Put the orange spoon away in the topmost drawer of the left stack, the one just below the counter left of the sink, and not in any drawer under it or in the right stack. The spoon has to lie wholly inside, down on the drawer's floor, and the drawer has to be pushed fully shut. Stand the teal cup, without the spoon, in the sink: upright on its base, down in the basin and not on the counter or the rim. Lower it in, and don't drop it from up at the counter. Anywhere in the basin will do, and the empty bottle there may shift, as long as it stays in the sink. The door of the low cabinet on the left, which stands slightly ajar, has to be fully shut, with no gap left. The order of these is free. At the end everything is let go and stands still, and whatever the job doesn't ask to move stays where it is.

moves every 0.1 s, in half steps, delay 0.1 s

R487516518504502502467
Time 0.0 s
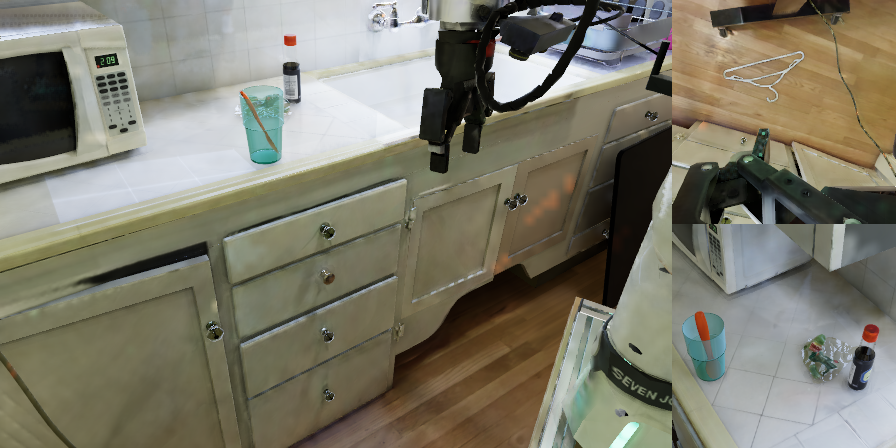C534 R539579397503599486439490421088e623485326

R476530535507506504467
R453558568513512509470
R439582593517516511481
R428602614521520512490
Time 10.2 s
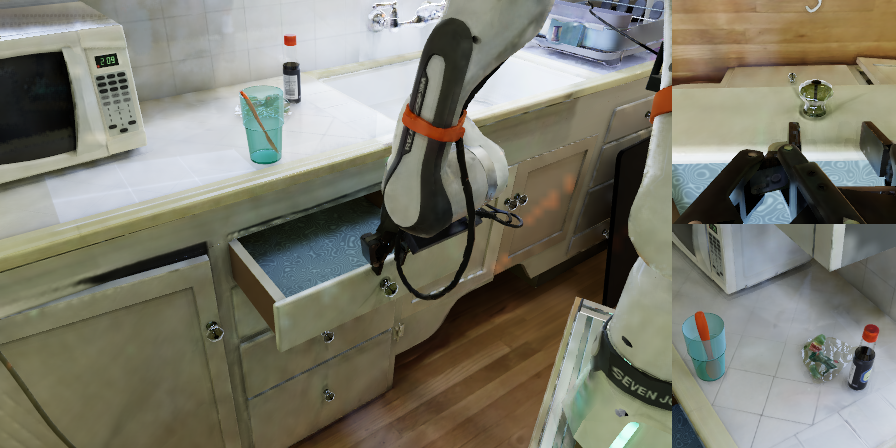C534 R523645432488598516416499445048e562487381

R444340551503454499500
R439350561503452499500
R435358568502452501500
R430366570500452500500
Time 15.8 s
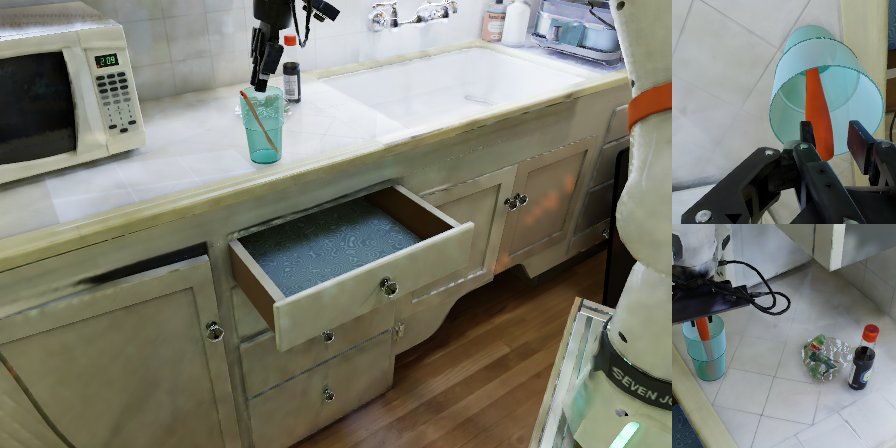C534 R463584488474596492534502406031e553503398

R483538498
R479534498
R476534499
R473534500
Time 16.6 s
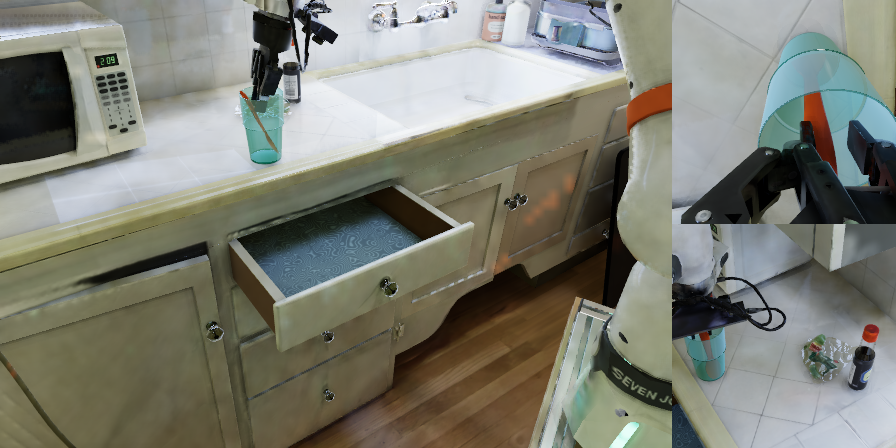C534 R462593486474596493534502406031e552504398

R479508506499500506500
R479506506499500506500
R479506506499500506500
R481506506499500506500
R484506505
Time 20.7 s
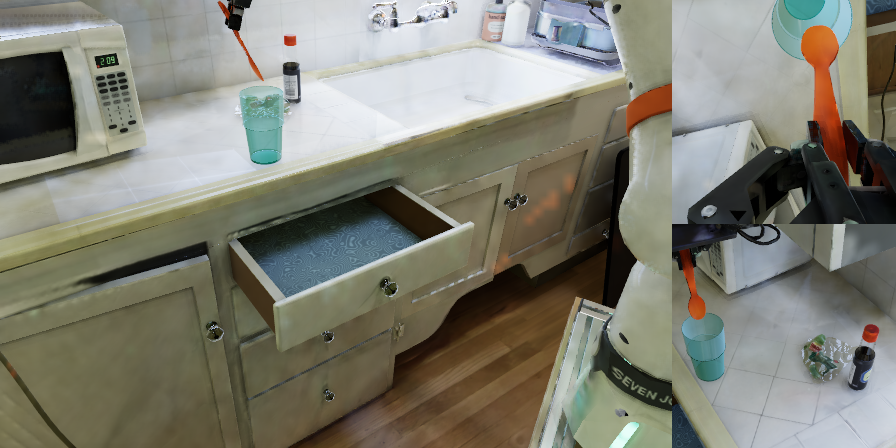C534 R455554483472596492534502406022e551504397

R503500504
hold
hold
hold
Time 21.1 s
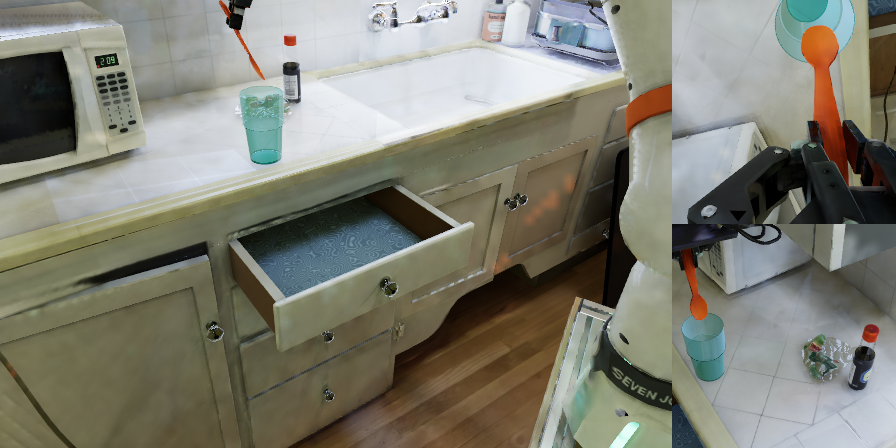C534 R455554484472596493533502406022e551504398

hold
R520504483503498495490
R539510470506496487490
R577518442511494477490
R610522416516492468490
R637528393519488460490
R656532378522488455490
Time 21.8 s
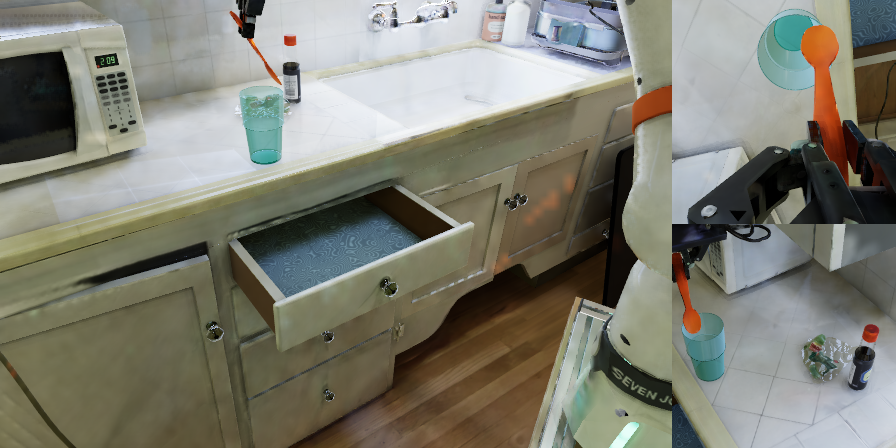C534 R463558480485599496537502407022e553498392

R659558380525488454490
R658584386525486454490
R642620407523486458490
R626646426522486460490
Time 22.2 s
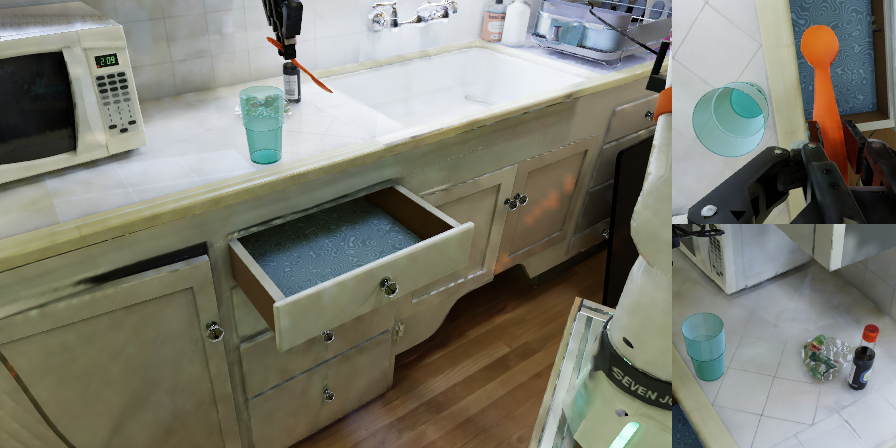C534 R482564467510599507543502410022e560486378

R602666450522488464490
R583674467520488468490
R568676480519488471490
R558676491516488472490
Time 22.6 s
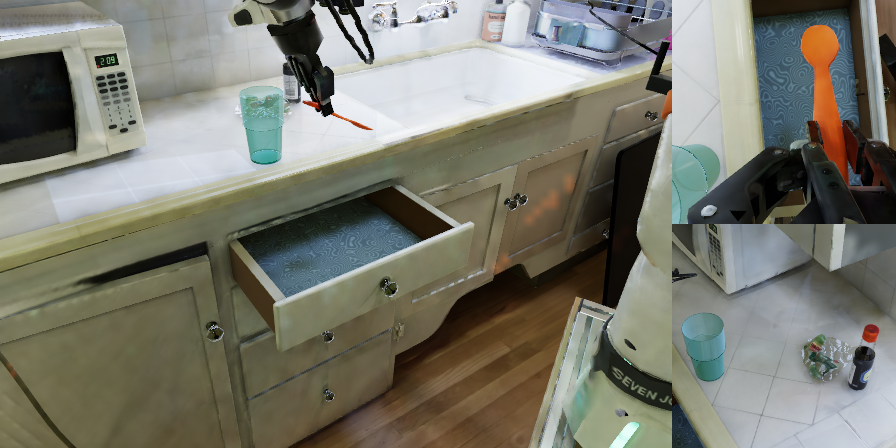C534 R496584461529594517547501412022e562484374

R551678496516488472490
R545678500516488472490
R532680498512490479490
R524682496508492484490
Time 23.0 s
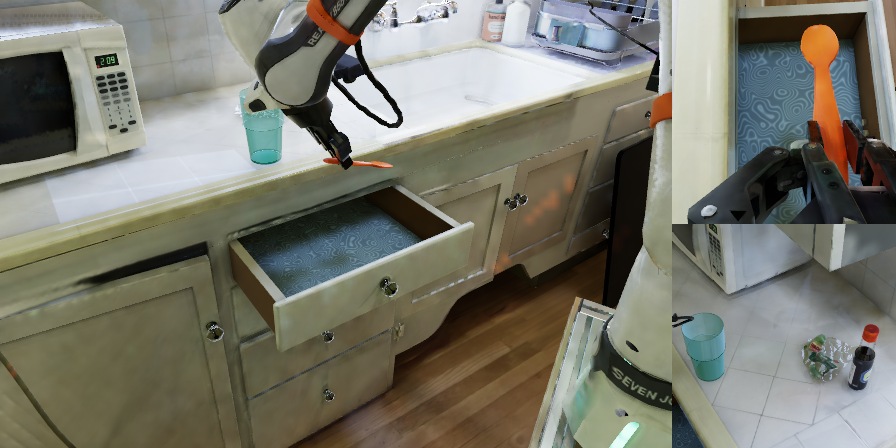C534 R506613461545585528552500415022e554490380

R513682495504494493490
R504682495
R496672498
R493664501
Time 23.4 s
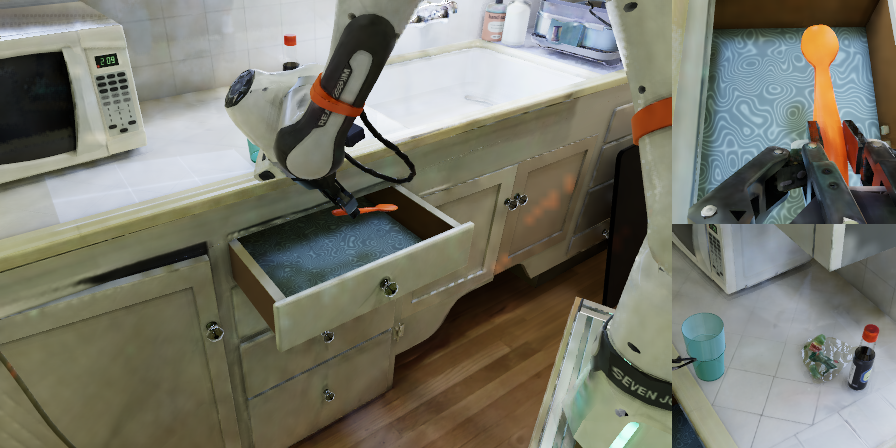C534 R509636461550581531554499416022e544500386

R491632500
R488604501
R487574498
R487554498
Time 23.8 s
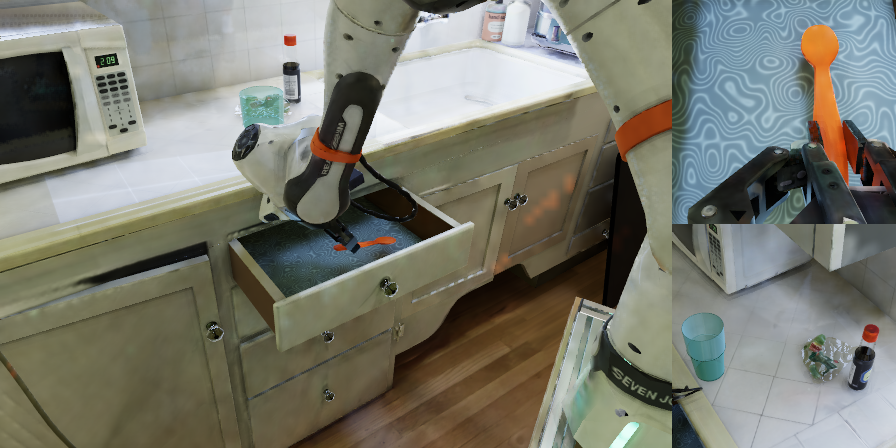C534 R509659461551581531554498416022e536514393

R488532497
R491518496
R494510495
R495506493
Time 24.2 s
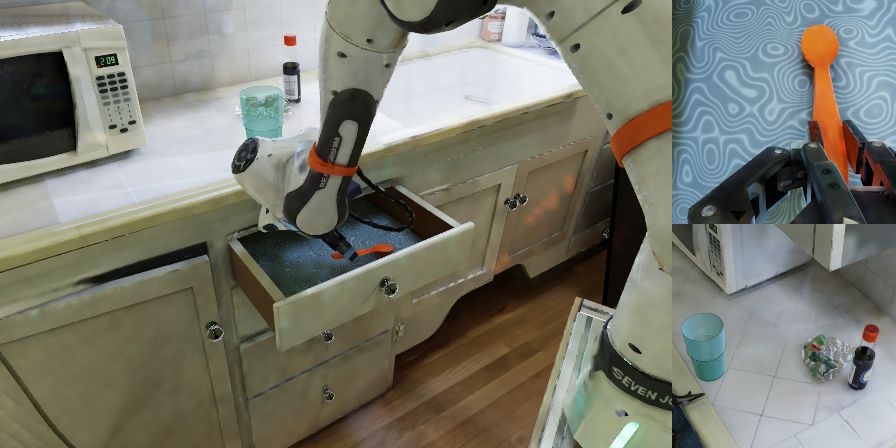C534 R508663462551580531554499416022e534518394

R496506489
R499506488
R503504488
R505502489
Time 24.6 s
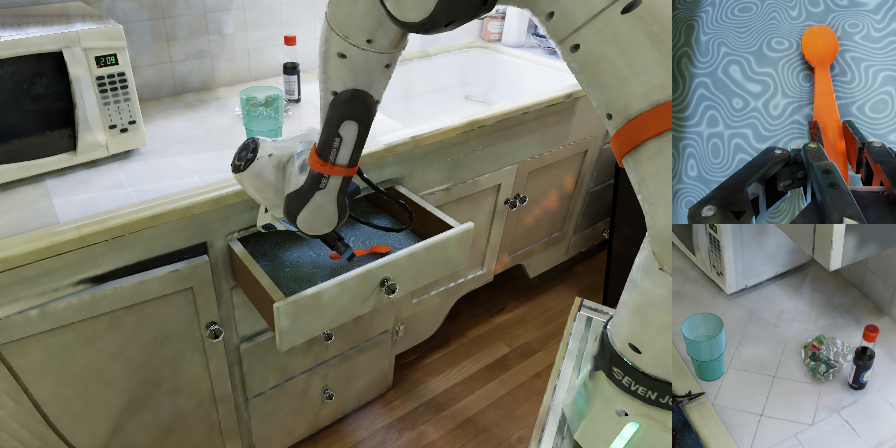C534 R507664462549581532555500416022e534518394

R505500494
R504496497
R504496497
R504496497
R504496497
R501496498
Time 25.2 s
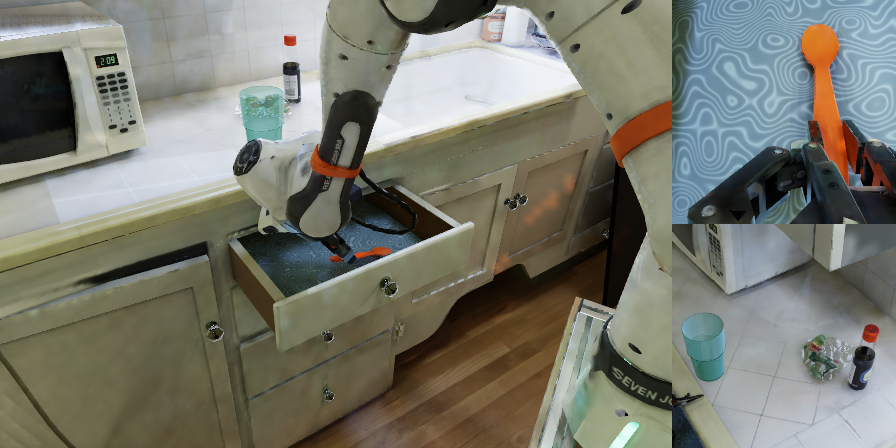C534 R508665461548582532555500417022e534518394

R500496500
R500496500
R500496500
hold
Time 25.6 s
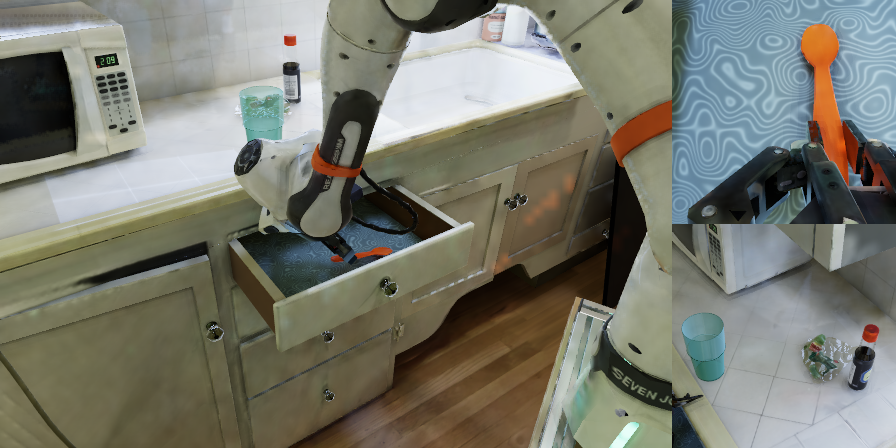C534 R508664461548582531555500417022e534518394

hold
hold
hold
hold
R500500500500500500520
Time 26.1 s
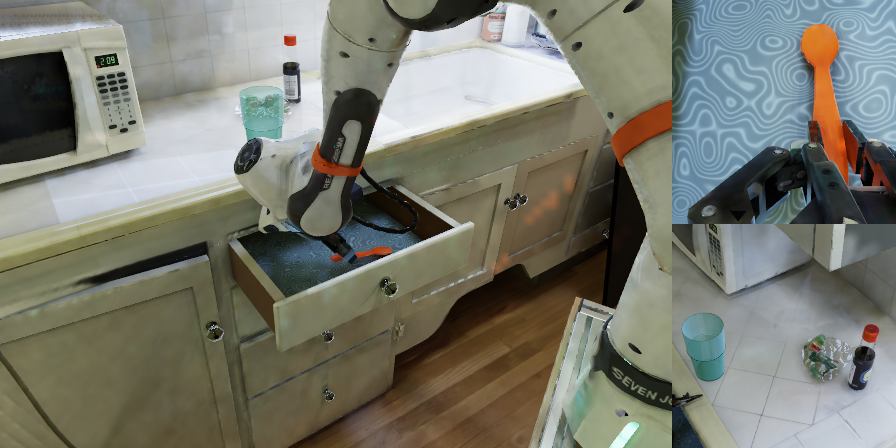C534 R508664461548582532555500416022e534517394

R500500500500500500520
R500500500500500500520
R500500500500500500512
R502474496502504501500
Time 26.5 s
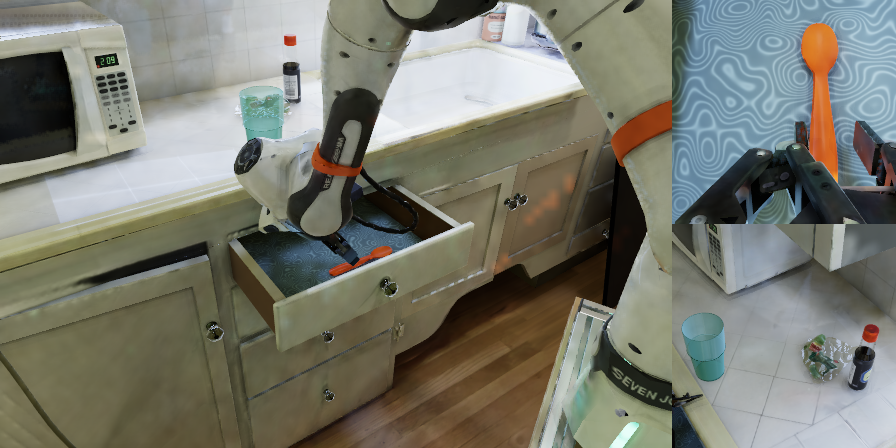C534 R508664461548582532555500416041e535517394

R504450493501506503500
R511402483501514507500
R519364471499520511500
R530356443497540519500
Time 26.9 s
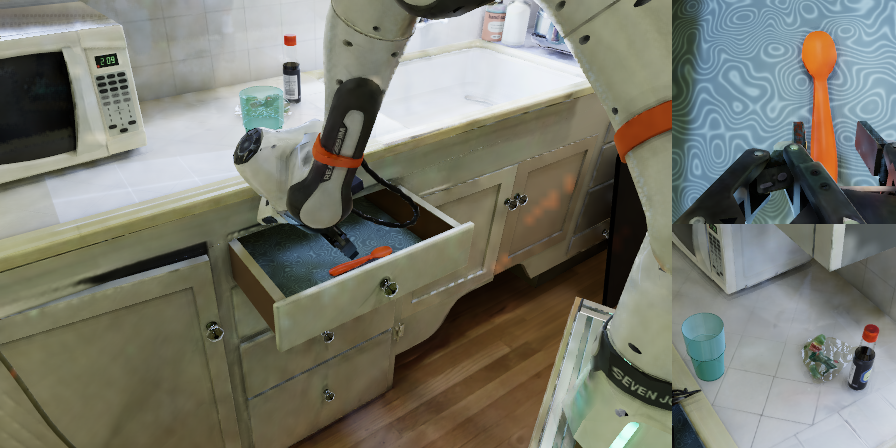C534 R507658461547583532553502415042e537512392

R541362420498558528500
R547400400497570534500
R548436392497574538500
R543468390496576540500
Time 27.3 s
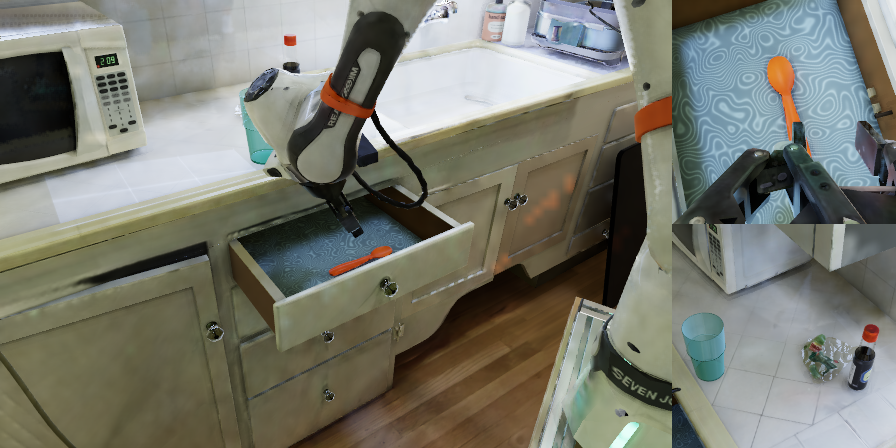C534 R511640453541589520527509404042e548497385

R537488393497576543500
R533494396499576544500
R529494400500578545500
R527494404500578545500
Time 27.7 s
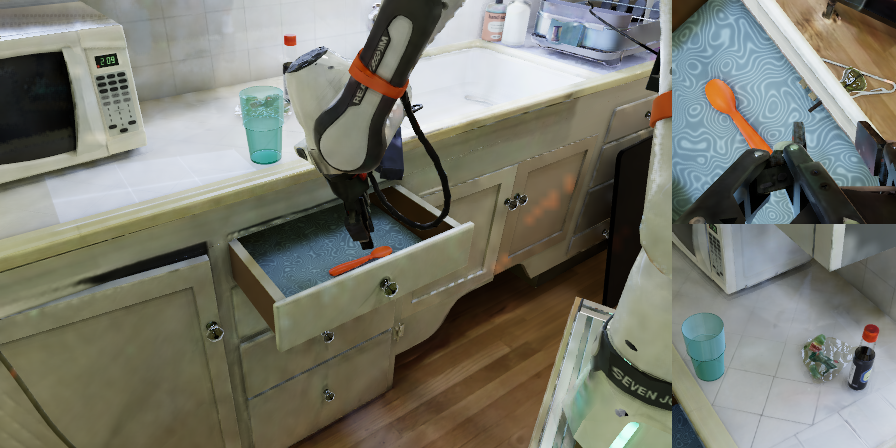C534 R516638438527596506487510401042e558488379

R526494406502578546500
R518514418507576546500
R513532428510576543500
R501566453515570538500
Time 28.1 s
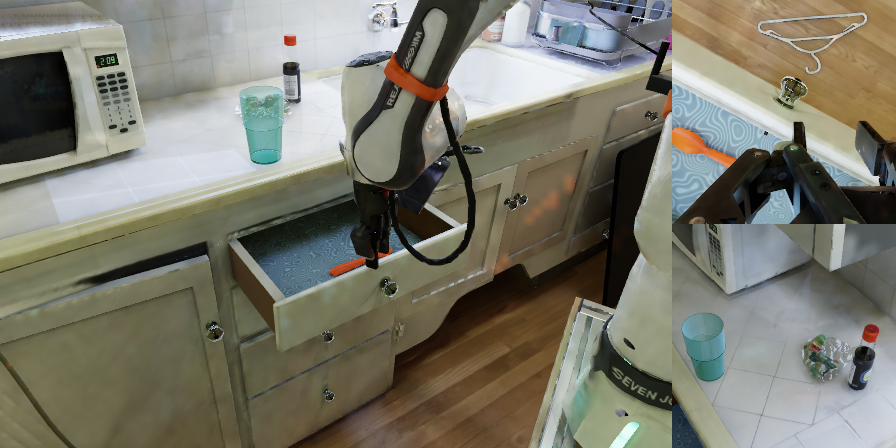C534 R519640425505600502449505414042e564484375

R489594477519566534500
R476588508515552523500
R467578531513540515500
R463556549508528506500
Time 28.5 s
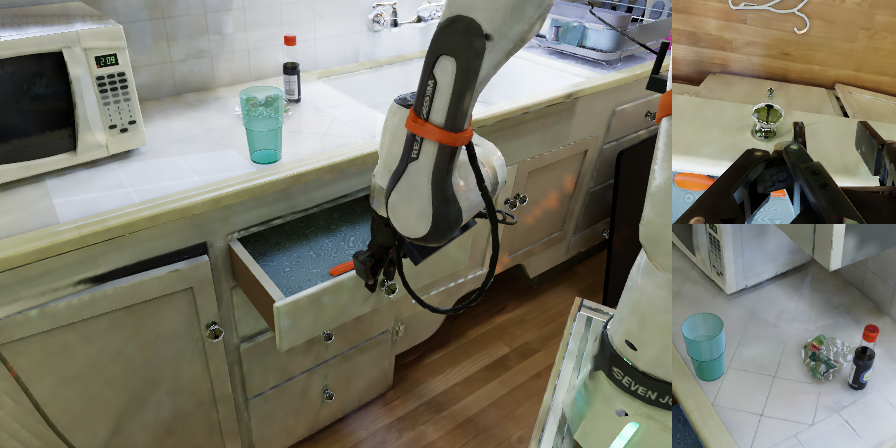C534 R519648420489599512424500434042e559487378

R459534560507522504500
R457520566505516503500
R455514565505512503500
R447514576507508504500
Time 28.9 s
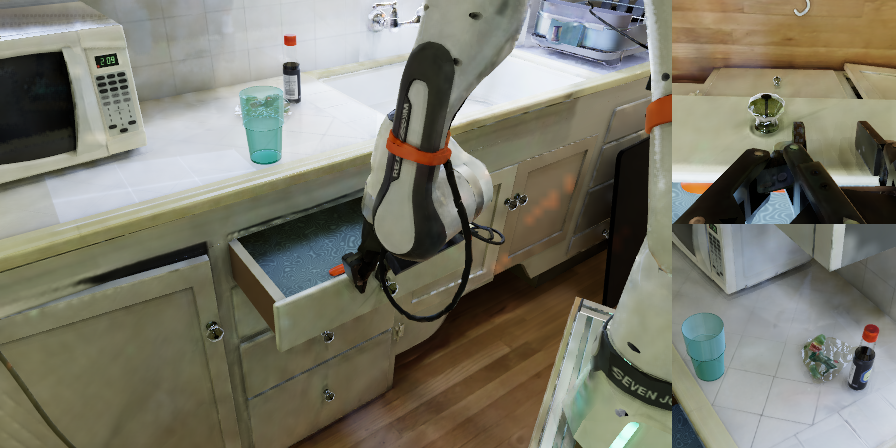C534 R516652425488598516418499442042e552492382

R436514594510504503500
R422514618512502503500
R412514635513502504500
R405514643513502506500
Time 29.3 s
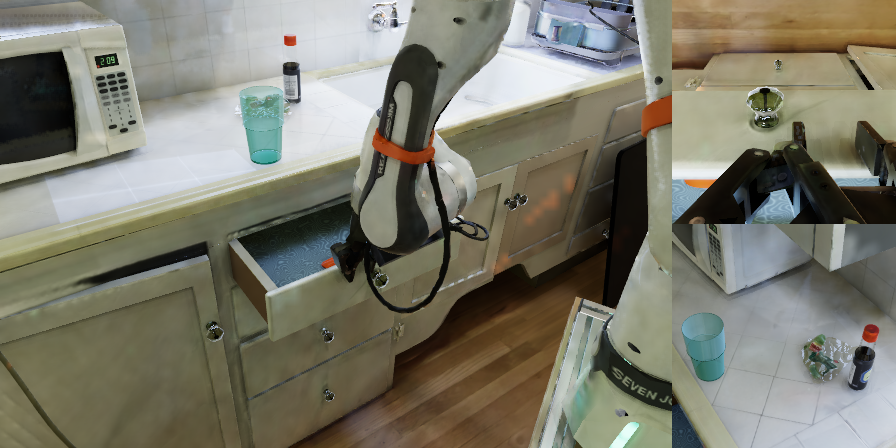C534 R510652434486597520417499445042e550495384

R404514645514500507500
R404514645513500506500
R407514644513500506500
R413516636511498505500
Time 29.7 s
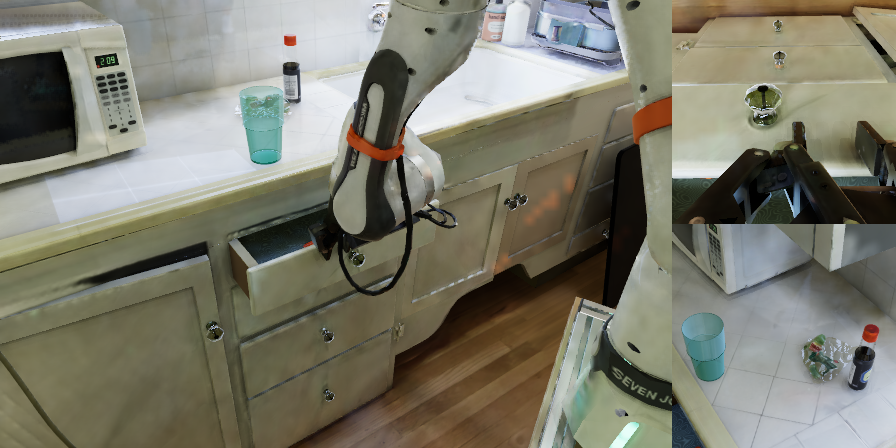C534 R499652450482595526416499446042e546500388

R418516627511498505500
R432516607508498502500
R443516588
R456516572
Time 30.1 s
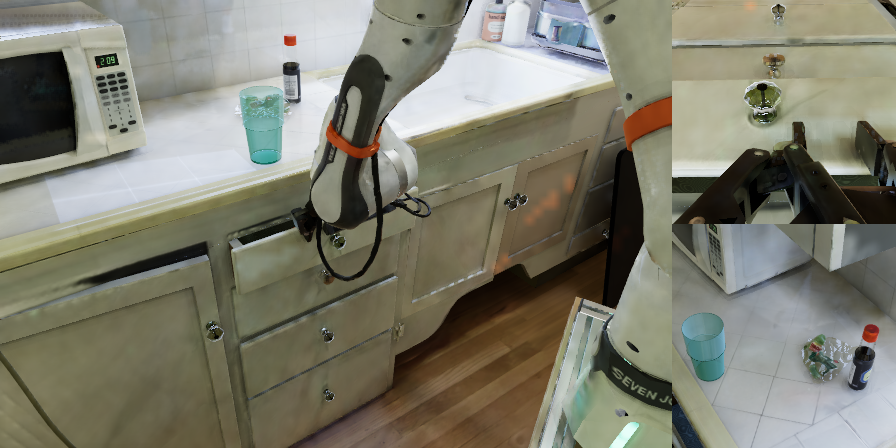C534 R490652464479593531416499446042e543506392

R461518561
R470518548
R477518538
R483518530
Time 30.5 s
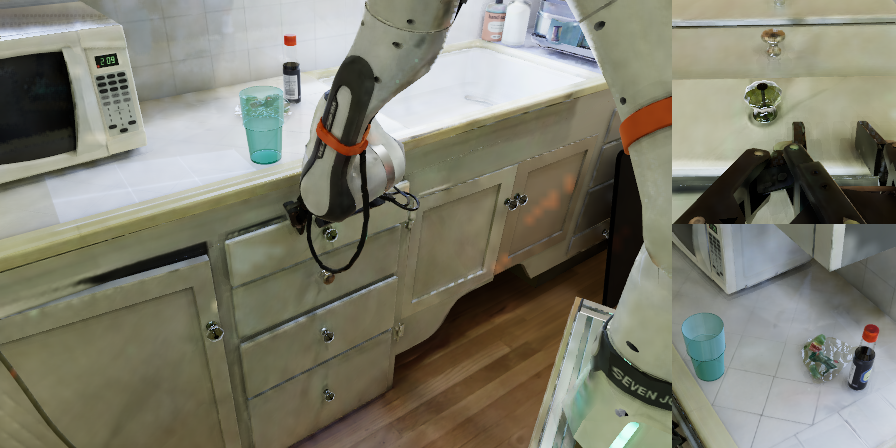C534 R486652470479592532416500446042e541509394

R487518522
R488514521
R488508516
R487502514
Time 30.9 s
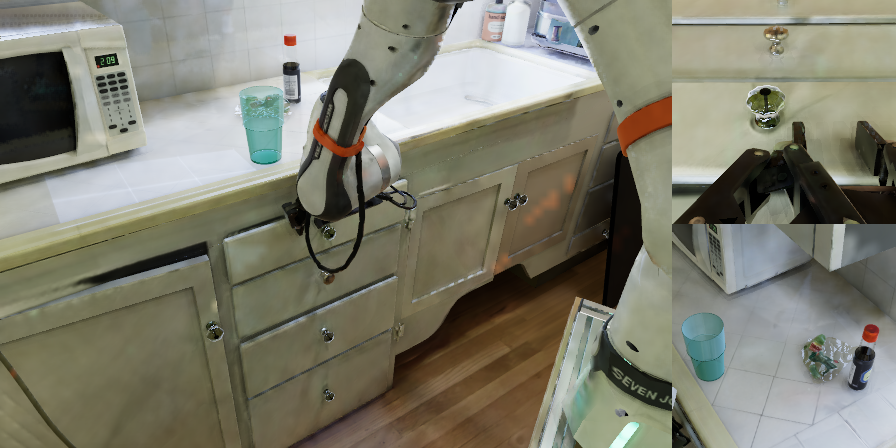C534 R486654471481593532416501445042e541511395

R488498510
R491496509
R491494509
R491494509
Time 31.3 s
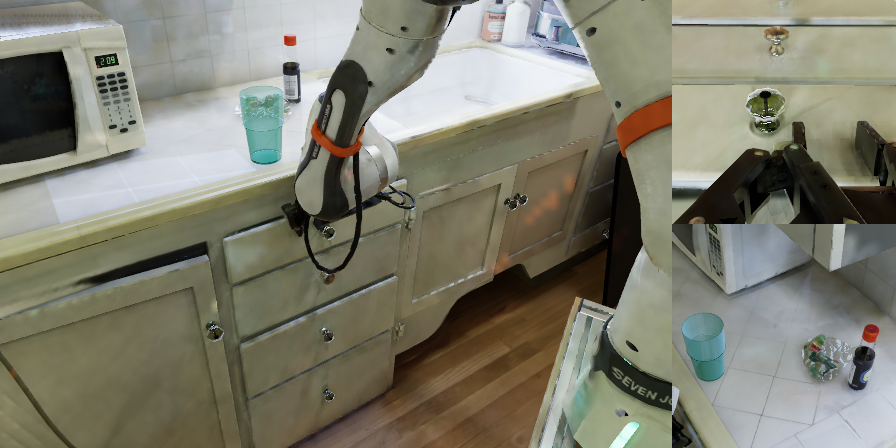C534 R485655472481593531417501445042e540512396

R491494509
R491494509
R491494509
R491494509
R491494509
R491494509
R502492487501498503490
R512492466499496502490
R525490436497492501493
R536488408497488501500
R506488378497484501500
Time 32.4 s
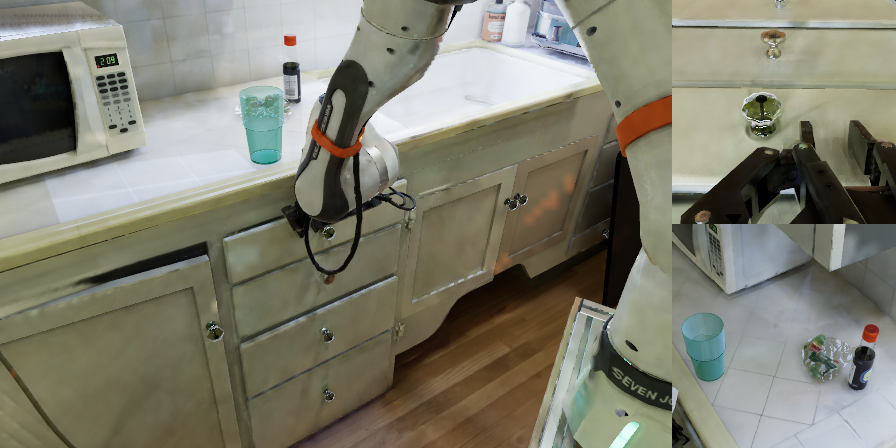C534 R485655471481593530417501444032e541512396

R470486361501478503500
R423486357503474504500
R390488357506472505500
R375492365506474505500
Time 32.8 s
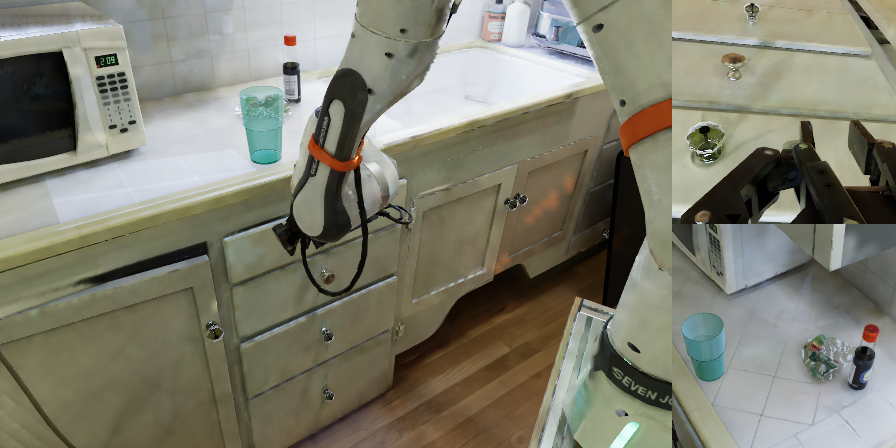C534 R478656454476593527424499435032e538510391

R372496375508476506500
R371502390508478506500
R369508400510480507500
R378514431511484505500
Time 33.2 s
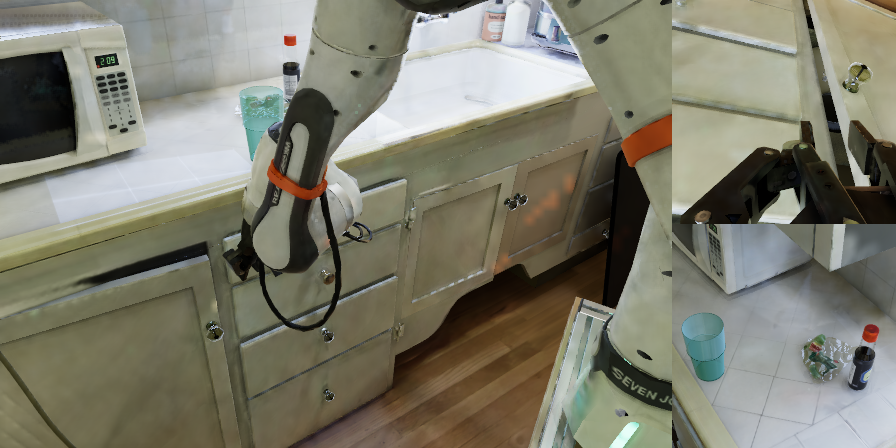C534 R456655435469592525435498424032e530511380

R384518459509488504500
R412520497507494504500
R436520526
R461516543
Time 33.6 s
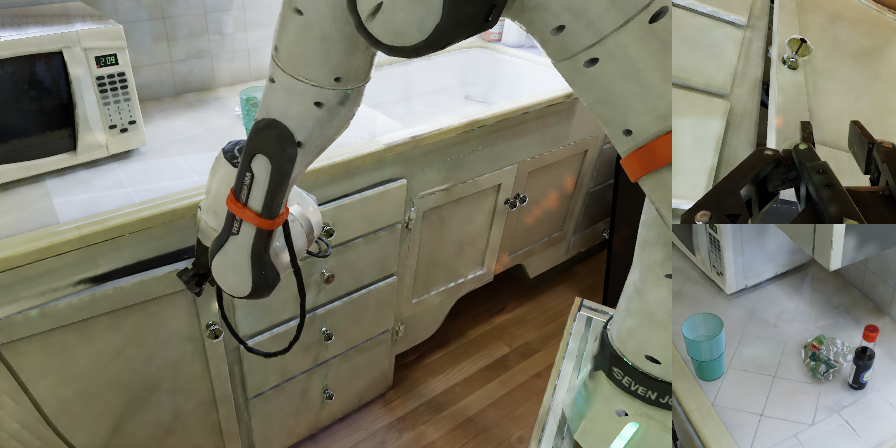C534 R439656427464590525441499419032e523517374

R474510545
R481508540
R482504538
R484506532
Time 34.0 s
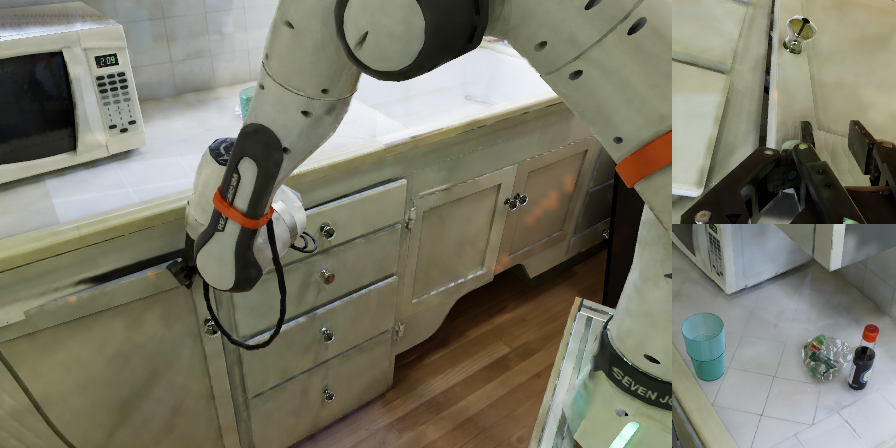C534 R433657434464589527439499420032e521522376

R484506528
R491508513
R500500500500500500500
R500500500
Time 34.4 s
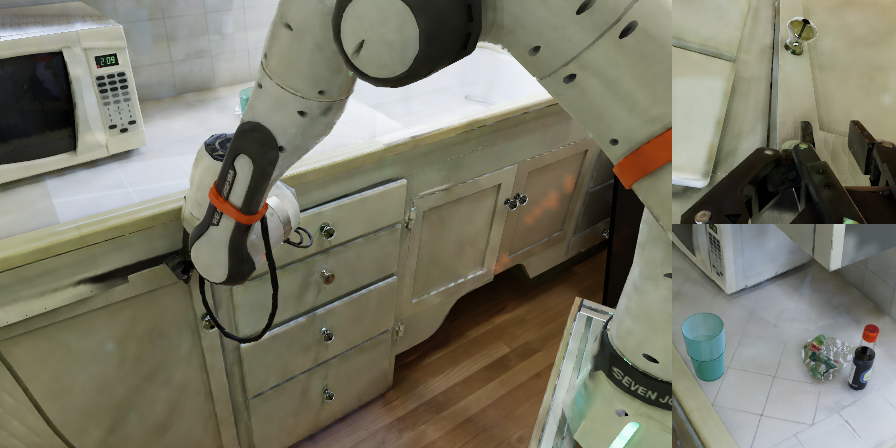C534 R432658437464590527439499421032e521524378

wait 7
R520486490499500497500
R540476482498500495500
R577450462494498490500
R612428444490498484500
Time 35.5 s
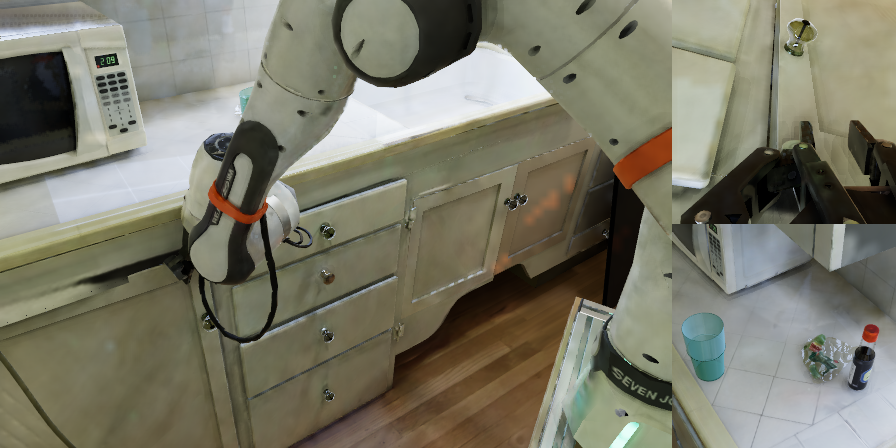C534 R432657437465590526439499421032e522522378

R625386441490498484500
R627354442488500483500
R611328461491504487500
R596314473493508488500
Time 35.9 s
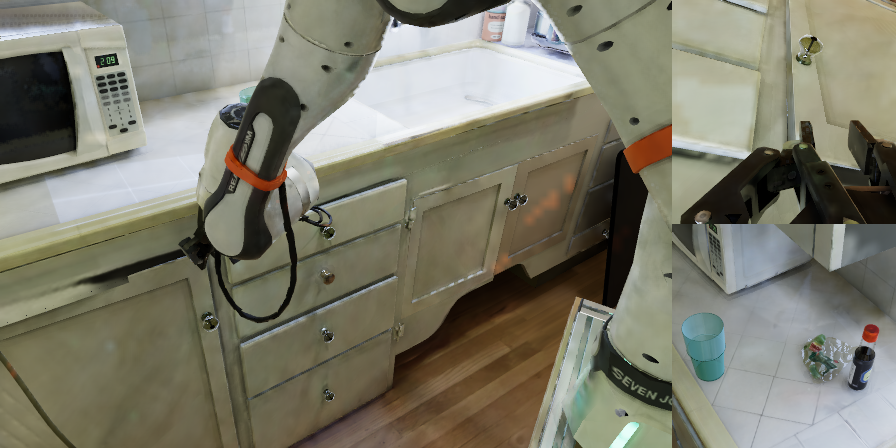C534 R442644435468591525438499422032e529509375

R580310482494508490500
R571316483495510491500
R565324485495512493500
R563330491495514493500
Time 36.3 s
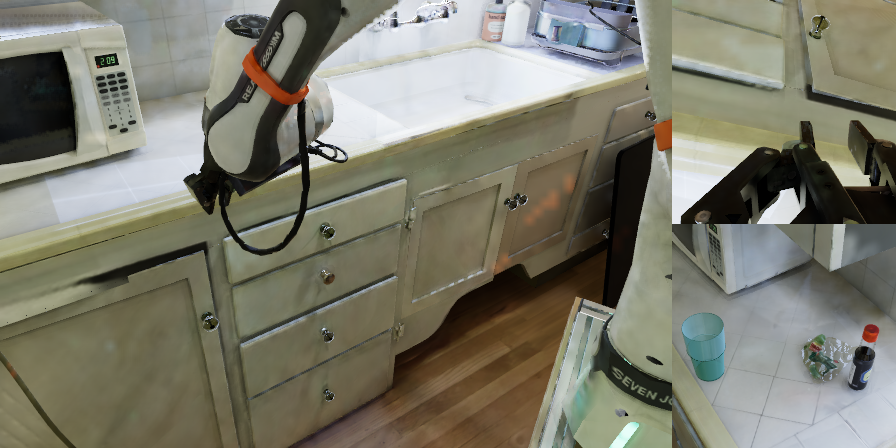C534 R449615438470592526435500424032e544492368

R561336503496516494500
R559340516498520495500
R552358548500530496500
R545374576500538496500
